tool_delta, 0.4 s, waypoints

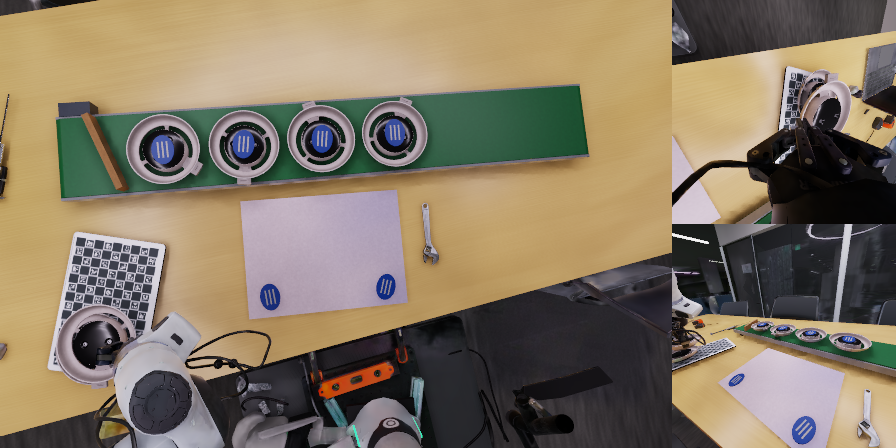R -318 780 -188, -46 89 -2, -89 -45 2, 7. Camera 893, 9 99 6, 100 -9 0

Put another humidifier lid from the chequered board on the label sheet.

R431360431500499497493
